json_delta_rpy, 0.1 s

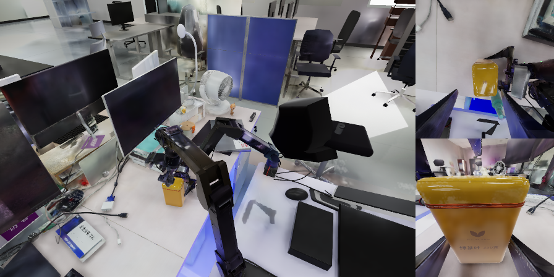R 352 107 45, -26 96 -11, 97 26 0, 88. L 345 132 176, 18 1 -98, 25 -97 3, 74. Camera -49 594 825, 35 -71 -61, -90 -44 0

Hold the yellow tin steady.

{"right": {"rotation": {"roll": 0.2, "pitch": 0.1, "yaw": -0.3}, "grip": 0.54}, "left": {"position": {"x": 2.2, "y": -4.0, "z": -2.6}, "rotation": {"roll": -0.2, "pitch": 2.1, "yaw": 0.3}, "grip": 0.84}}
